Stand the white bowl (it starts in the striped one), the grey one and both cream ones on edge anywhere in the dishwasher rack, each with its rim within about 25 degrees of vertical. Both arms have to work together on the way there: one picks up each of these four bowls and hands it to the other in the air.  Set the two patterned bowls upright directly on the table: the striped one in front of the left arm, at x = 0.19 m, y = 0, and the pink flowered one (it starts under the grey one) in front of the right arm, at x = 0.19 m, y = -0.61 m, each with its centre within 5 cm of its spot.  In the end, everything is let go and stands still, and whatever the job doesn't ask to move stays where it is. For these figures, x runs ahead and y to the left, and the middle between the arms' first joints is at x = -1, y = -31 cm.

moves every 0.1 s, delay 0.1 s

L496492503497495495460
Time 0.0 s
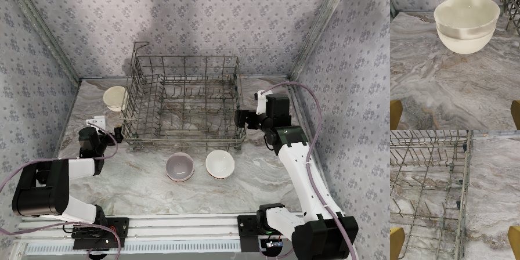C559 R553666365482564575598513513093 L407704374491542590600502509093

L491484506494489490460
L488475510493484486460
L485467513494481484480
L485473508491480483490
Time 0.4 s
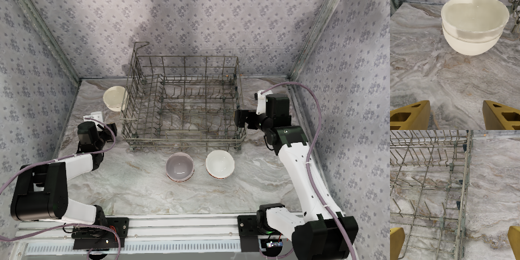C559 R553666365482564575598513513093 L405698377487548587598492519035

L485482503488479482500
L486485500487479481500
L486484500488478481500
L486484500488478482500
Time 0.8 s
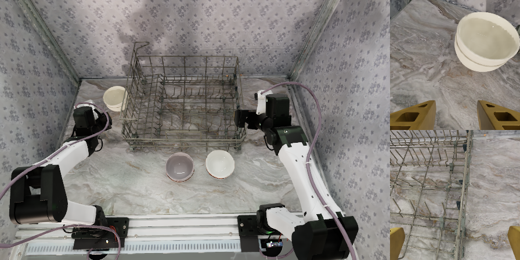C559 R553666365482564575598513513093 L402692380483558579591478536035

L485487499487478482500
L485492499486477482500
L485495498485477482500
L487495498485477482500
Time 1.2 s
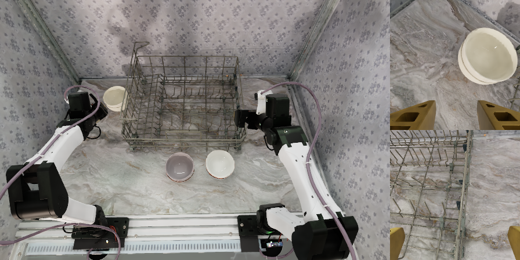C559 R553666365482564575598513513093 L400685384480568570577467554035

L488493498485478482500
L490493499485478482500
L492494499485478482500
L498496500485478481500
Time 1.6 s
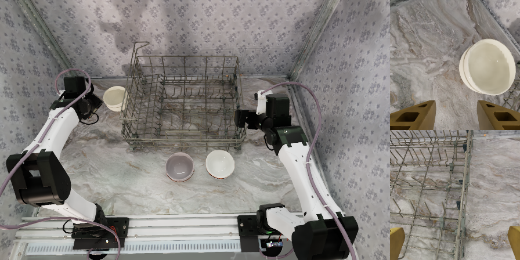C559 R553666365482564575598513513093 L397680387480578559559461571035

L502499500484479481500
L508503500484479480500
L512507500484480480500
L517511498484480479500
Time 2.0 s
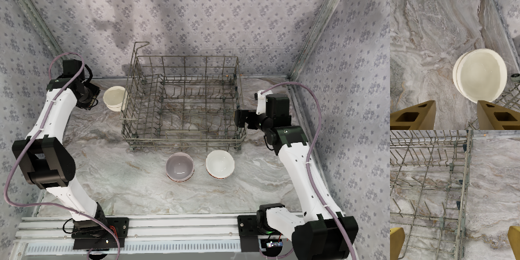C559 R553666365482564575598513513093 L397678393483586548537461584035

L521513498484480479500
L523514498484480479500
L525514498485482480500
L522513495487486484500
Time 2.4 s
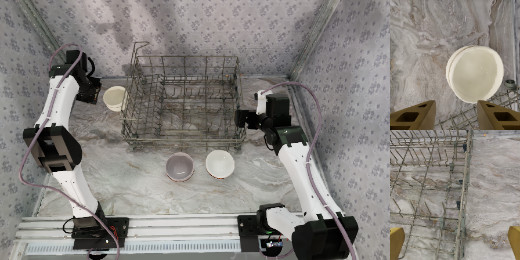C559 R553666365482564575598513513093 L401680397491592538514464592035

L518514492488489487500
L514514491490492490500
L512513493491493492500
L511513495492495493500
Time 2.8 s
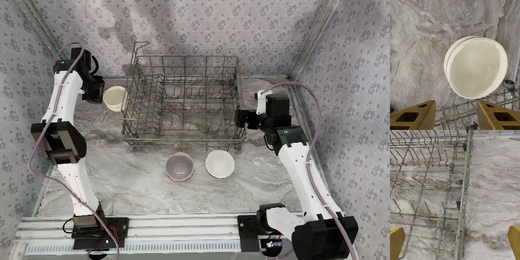C559 R553666365482564575598513513093 L404683398496595532501468595035

L511512497493496493500
L511512497493496494500
L511512497493496494500
L510510496494497495500
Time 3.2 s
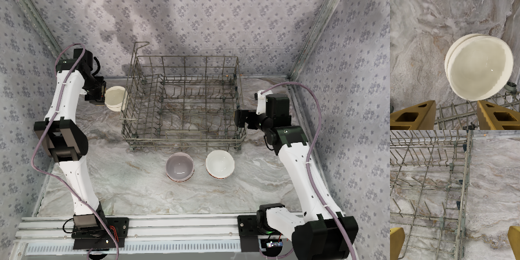C559 R553666365482564575598513513093 L405685399498595530496470595035

L509508494495498496500
L508506493495499496500
L507505493495500497500
L507505493495500497500
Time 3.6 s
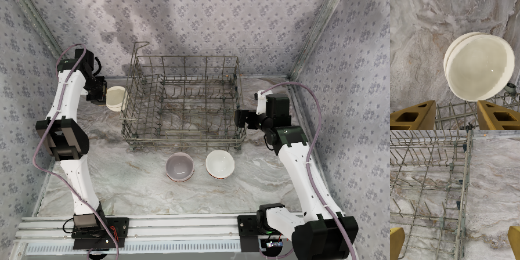C559 R553666365482564575598513513093 L405685400499596529494471595035

L507505493495500497500
L506505494496500498500
L504504495497500499500
L502502497
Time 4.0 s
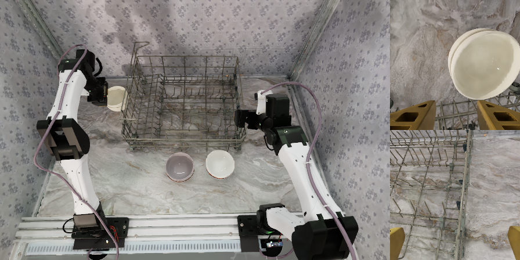C559 R553666365482564575598513513093 L407686398501596526494474596035

L500501498
hold
hold
hold
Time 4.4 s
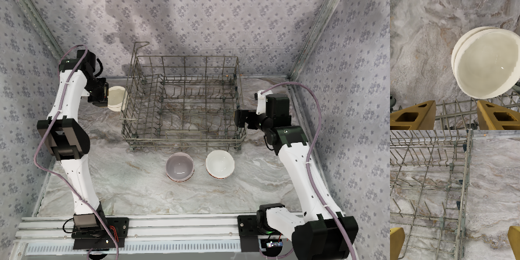C559 R553666365482564575598513513093 L407687397502597525493475597035

hold
L502515504500500499500
L504526508500500498500
L506535509500500497500
L505527511502500498500
L504522513504500498500
L503517514505500499500
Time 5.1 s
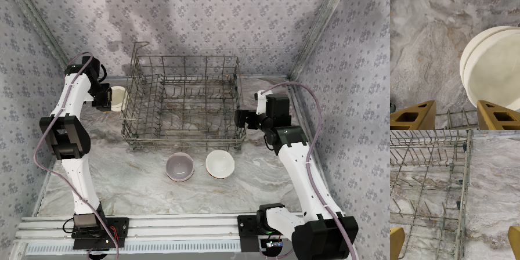C559 R553666365482564575598513513093 L409696398504598522493479597035

L502518513504500499500
L502518512503500499500
L502517510503500499500
L502515508
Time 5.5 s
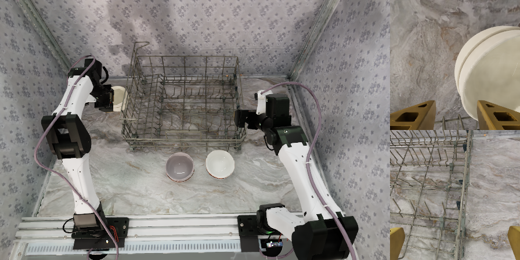C559 R553666365482564575598513513093 L409700400504597523492477597035

L502513507
L502512508
L502514508
L502513506
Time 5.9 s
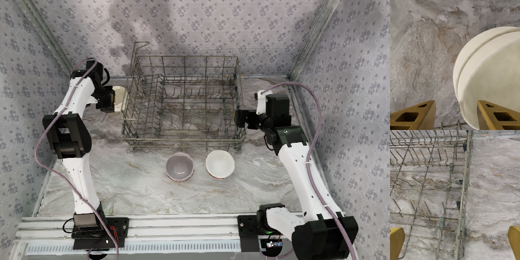C559 R553666365482564575598513513093 L409703401505597524492476597035

L501510505
L501507504
L501505504
L501505503
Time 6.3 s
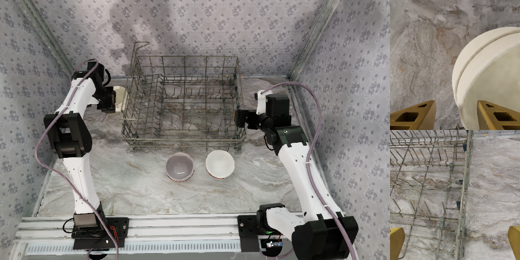C559 R553666365482564575598513513093 L409704401505597524492476597035

L501505503
L501504503
L501502503
L501501502
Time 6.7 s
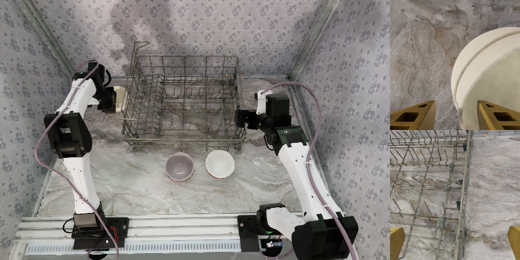C559 R553666365482564575598513513093 L410705402505597525492475597035

hold
hold
hold
hold
R493494498501498498460 L499501499499500500466
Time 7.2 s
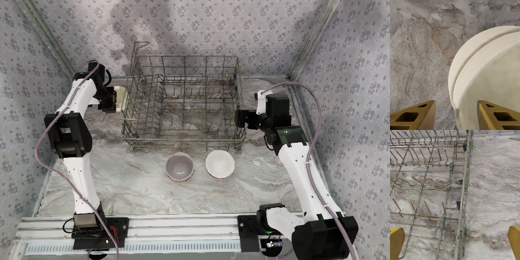C559 R553666365482564575598513513093 L410705403505596526492475596035

R486488496502495496460 L500501499499500500466
R481483494503493495460 L500500499499500500487
R480477493504492493480
R482474493505492492490
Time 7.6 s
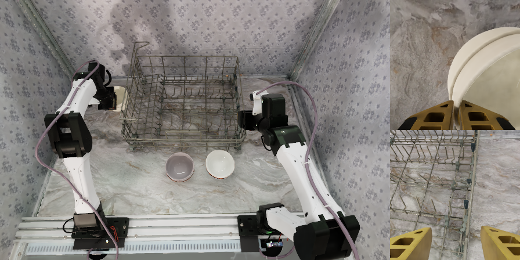C559 R548665364479564574598511519034 L410705403505596526492475596003

R484474493505492492500
R486477493504493492500 L499486500
R487478493504493492500 L499472499
R489480493504493492500 L499458494503502500498
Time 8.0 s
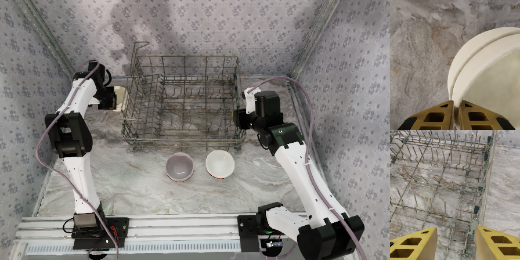C559 R542659362476562574596504527034 L410705403505597524492476597003

R491483494504494492500 L498446489506502501498
R492485495503494493500 L498436486509503501498
R494487496503496494500 L498436489511503501498
R494486497503496495500 L497427487516505502498
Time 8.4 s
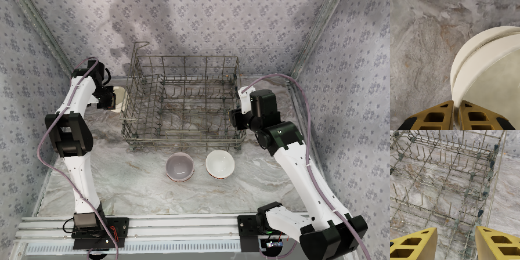C559 R538656361475562575594498533034 L410700399505598521492479597003

R493487497503496495500 L497425484519507503498
R492486496503495494500 L496425481522508504498
R494488497502496495500 L497434491521507504498
R494488497502496495500 L496434495524507505498
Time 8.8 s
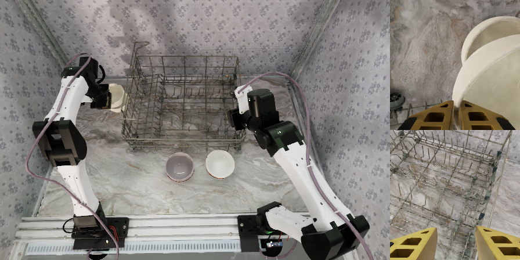C559 R536654360474561575593494537034 L411687391505596528498472596003

R494489498502496495500 L495434495525508505498
R491488497503495494500 L494432489526508506498
R493489498502496495500 L494435494525507505498
R494488497503496495500 L493431495527507506498
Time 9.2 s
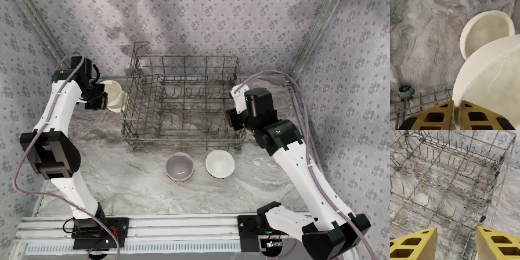C559 R534652359473561574591491541034 L411677386504593537504463593003

R494487497503495495500 L493431493527508506498
R492487496503494494500 L494430488527509507498
R493488497502496495500 L494436492525507506498
R493488498502496495500 L499435491526507507498
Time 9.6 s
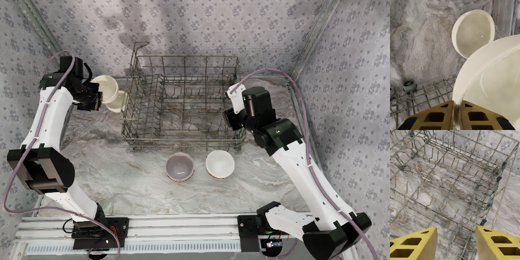C559 R531650358471560574588487545034 L411667380504588547512453587003

R493489497502496495500 L503436489526508507498
R492488497503495494500 L507434483527509508498
R494489497503496495500 L505439489525507507498
R494489497503496495500 L514441489526508508498
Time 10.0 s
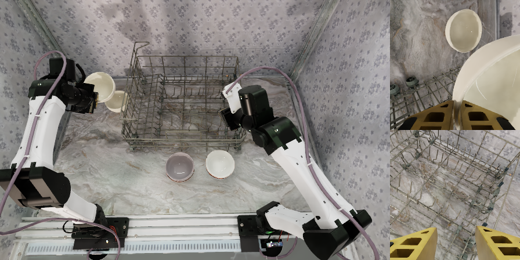C559 R529648358470560574586483548034 L412658374503583556518445581003

R494488497503496495500 L521445488525508508498
R492487497503495494500 L527447483525509509498
R494488498502496495500 L516448489524506508498
R494489497502496495500 L516450491525504508498
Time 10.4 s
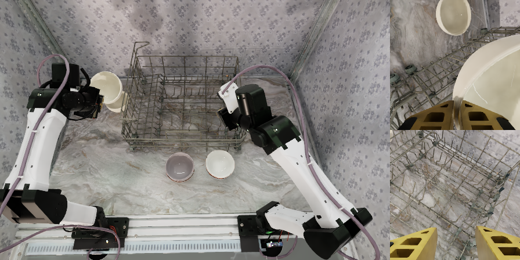C559 R526646357469560574583479552034 L423653367508579561529439574003

R494489496502495495500 L519456492525503509498
R492488496503494494500 L527460489525504509498
R494489497503496495500 L519459493524502506498
R493489497502496495500 L517458497524500504498
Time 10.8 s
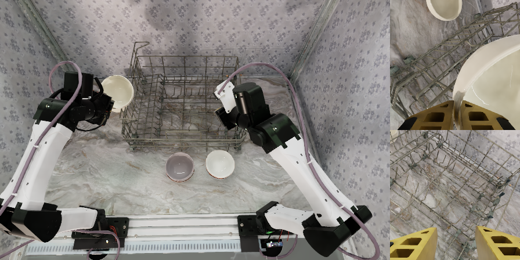C559 R524644356468560573580475555034 L434652361509576564542439567003

R493489496502496495500 L518460499524499504498
R491487496503495494500 L526464497524500504498
R494489496503496495500 L520463498523499501498
R494489497502496495500 L517463500523498500498
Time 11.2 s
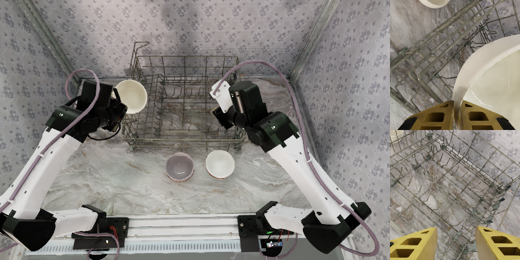C559 R521641355466560573576472558034 L445654357509574567553440559003

R494489497502496495500 L519463501522497499498
R491488496503495494500 L526466500522498499498
R493490496502496495500 L520466502520498497498
R493490496502496495500 L519470504519496496498
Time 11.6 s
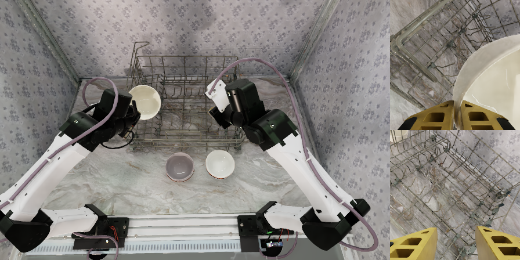C559 R519639355465560572572468561034 L455654353511571570561440552003

R493489496502496495500 L521473505517496496498
R491487495503495494500 L530477503516497497498
R493489496503496495500 L525477505515497496498
R493489496503496495500 L524476506514496495498
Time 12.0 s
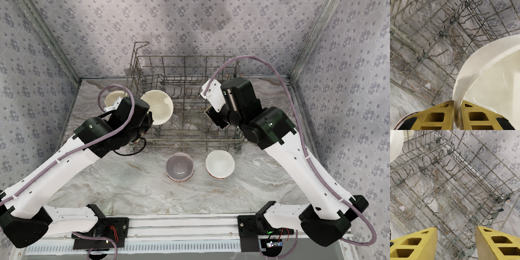C559 R516637354464559572569465564034 L465657350511571570566442548003

R493489496502496495500 L525473506514496494498
R491487496502495495500 L530472505514497494498
R493489496502496495500 L527468505514497492498
R494491496502497495500 L522464507514496491498
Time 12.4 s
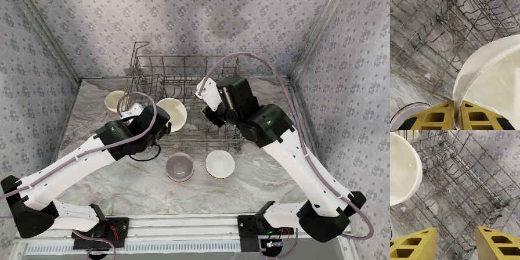C559 R513634353462559571565462566034 L475662347512572568571446545003

R494492495502497495500 L516462509515494490498
R494492496502498496500 L516463509514494490498
R496492497502498496500 L514465509513495491498
R497493498501499497500 L512465510513495491498
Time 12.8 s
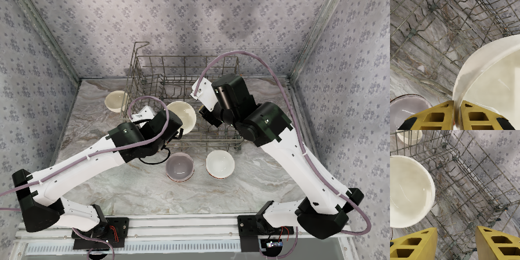C559 R510633352462560571562459567034 L481662346513572568572446544003

R498493498501499497500 L508464510513494491498
R498494497501499497500 L507464510513494491498
R498494497501498497500 L506464510512494491498
R498494497501498497500 L506465510512495491498
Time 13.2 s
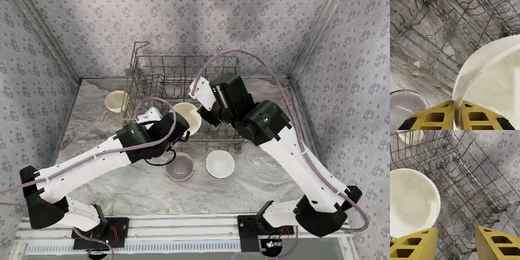C559 R510632352462560571561458568034 L485663345513572568572446543003

R498494498502499498500 L505465510512495491498
R498495498 L503466510512495492498
R499496498 L501465511512494491498
R500496499 L499464511512494491498
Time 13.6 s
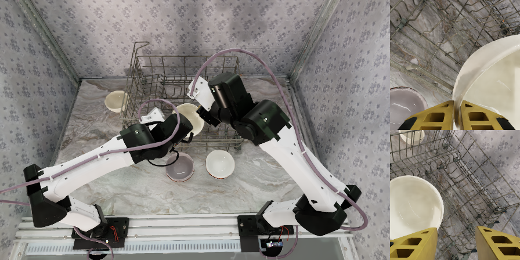C559 R509631351462560571560458568034 L486663345514572568573446542003

R500496499 L498463512512494491498
R500496499 L498463512512494491498
R500496499 L498463512512494491498
R500497499 L498467510511494492498
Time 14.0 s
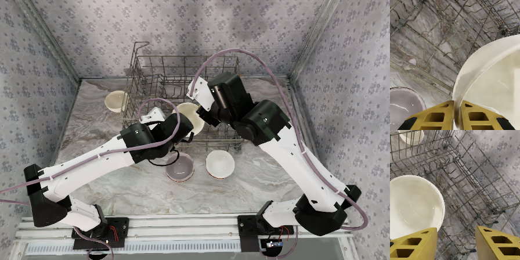C559 R509630351462559571559457568034 L487661346514570570571444542003

L497473508509496493498
L497479505507497495498
L498485502505499496498
L499490501503499497498
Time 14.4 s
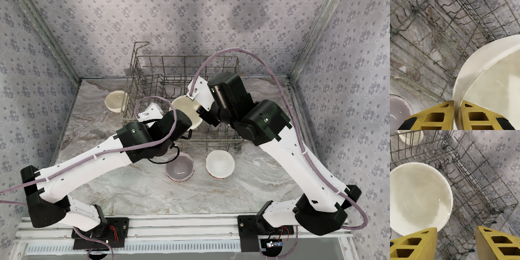C559 R509630351463559571559456568034 L486655348514564576567438540003

L500496500
hold
L501503499
L501503499
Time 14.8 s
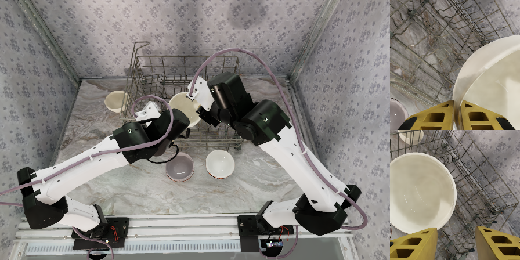C559 R509630351463560571559456568034 L486654348515562577566436540003

L501503499
L501503499
L501503499
L501503499
L501503499
L501503499
R493507510500499500500 L500503499
R487514519501498501500 L500502499
R484518524 L500503500
R485514520502498503500 L500502500
R487511520502499503500 L500502499
R488509519503498504500 L500502500
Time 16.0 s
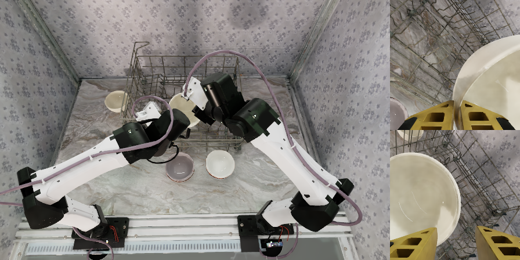C559 R506635356464560571558455568034 L486654348515562577566436540003

R488510519502498504500 L500502500
R489512518501498503500 L500502500
R490510515501498503500 L500502500
R491509514501498503500 L500502500
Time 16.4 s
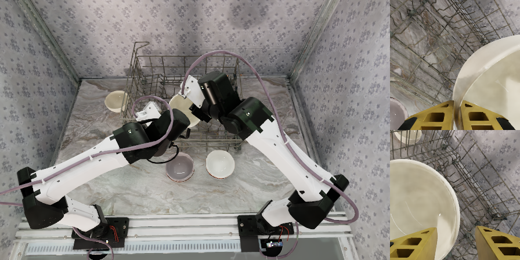C559 R503637360463559572558454568034 L486654348515562577566436540003

R492509513501499503500 L500502500
R492509513501499503500 L500502500
R492510513500499503500
R494509511500499503500
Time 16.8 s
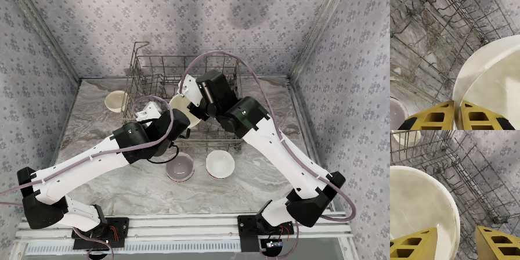C559 R502638362462558572558454567034 L486654348515563577566436540003

R495507509500498503500
R496506507500498503500
R496506506
R497506505
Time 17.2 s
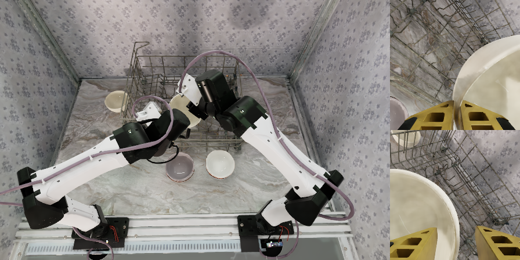C559 R502639362462558572558455568034 L486654348515563576566436540003

R497506505
R498504504
R497500503
R498499501
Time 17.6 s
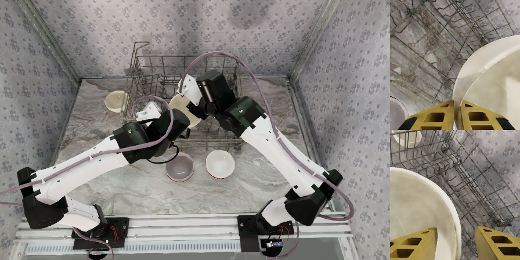C559 R501640364460558571558456568034 L486654348515563576566436540003

hold
hold
hold
hold
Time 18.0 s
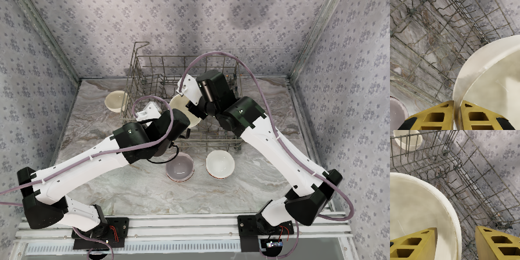C559 R501640364459557571558456569034 L486654348515563576566436540003

hold
R501501500500501499466
R501501500500501499466
R501501500500501499488
R500501499500501500495
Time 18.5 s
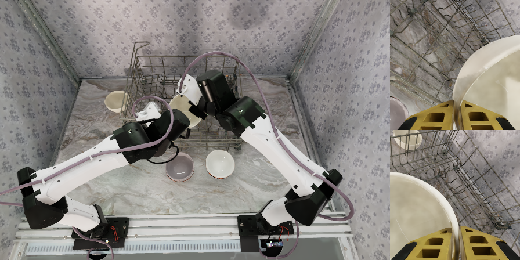C559 R501640364459557571557455568006 L486654348515563576566436540003

R500501500500501500495
R500501500500501500495
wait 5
L500500500500500500532
L500500500500500500532
R501498500 L500500499500500501521
R500492500 L498502498
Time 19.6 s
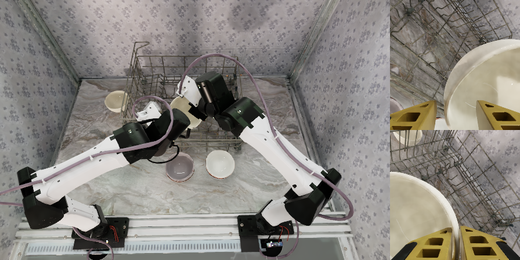C559 R501643364461559571557455569006 L487653348516562577565435539034

R500490500 L497503498
R500490499 L497503499
R500490499 L496498493
R500491499 L494493487
R500491499 L492487476496500502500
R500491499 L489480469495500501500
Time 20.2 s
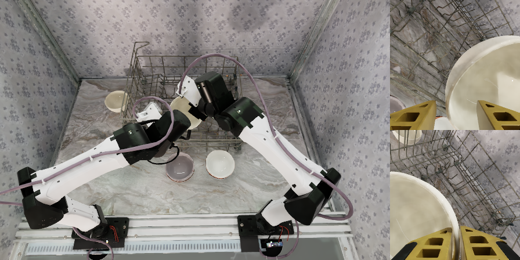C559 R501643364461559571558455569006 L487653345516563576566436539034

R498494514505498498495 L484489466491499502500
R497497529509496495495 L480504466487498503500
R494500542514494490495 L478518470484498504500
R491506551516492487495 L482524474483498504500
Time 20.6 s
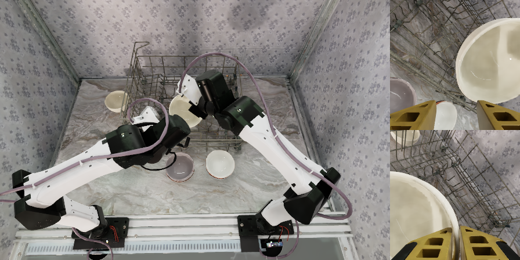C559 R502642369463557573556451567006 L485651337515569571566439545034

R489505541514492488495 L487520478485500502500
R489502541516491488495 L489523479484500502500
R490498543519490487495 L489527478482501502500
R490498549522489485495 L487532477480501503500
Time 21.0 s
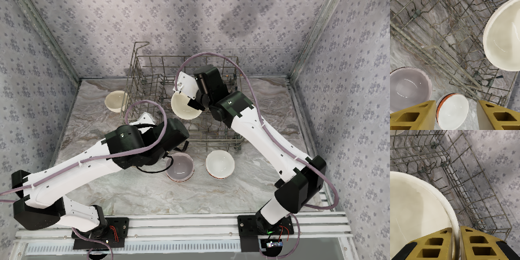C559 R500646380465553577544437564006 L483655333514576563565445552034

R490502551522489483495 L487535476479501503500
R489503550523488482495 L485534477478500503500
R488502549523488482495 L485533477478499503500
R489501549524488483495 L485533476478500503500
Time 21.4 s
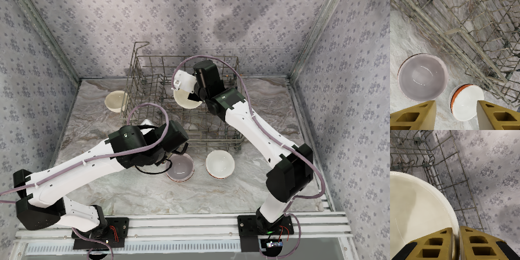C559 R499649394467545583528421555006 L482663329514585551566454559034

R489500548523488483495 L486534475478500503500
R488499549524487483495 L486535474477500503500
R486497549524487483495 L486534473477500503500
R486495549524487484495 L486534473478500503500
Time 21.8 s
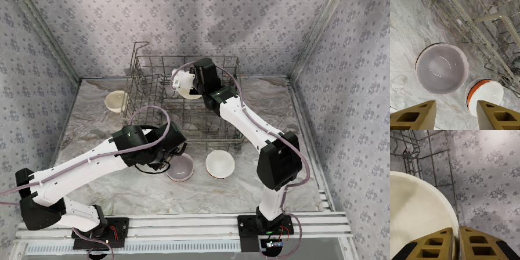C559 R498654407467538587509410543006 L480671325513592536566465566034

R486493545523488485495 L486533474479500503500
R488492538521489487495 L488529476482499502500
R489495529518490490495 L490524481485499501500
R490499522515491493495 L493520484488499501500
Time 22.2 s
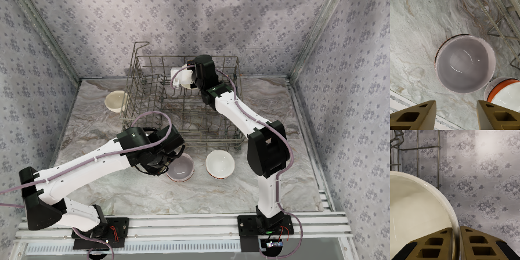C559 R496656419465530589494405529006 L477680320510597523567476570034

R491501518512492495495 L495517488490499500500
R491502515511493496495 L497515490491499499500
R492501514510494496495 L497514491492499499500
R493500512509495497495 L497513491493500500500
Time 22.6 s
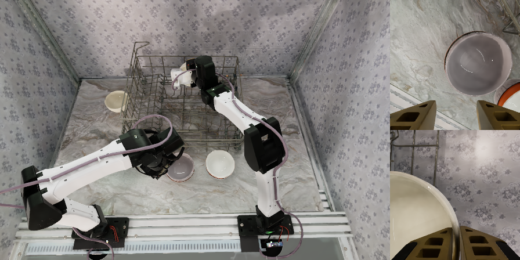C559 R495659422463526589489403524006 L476683319510598519567480572034

R493501512508495497495 L497512491493500500500
R494501512508495497495 L497512491493500500500
R494502513508495497495 L497513491493500500500
R495500511508495498495 L497511492493500500500
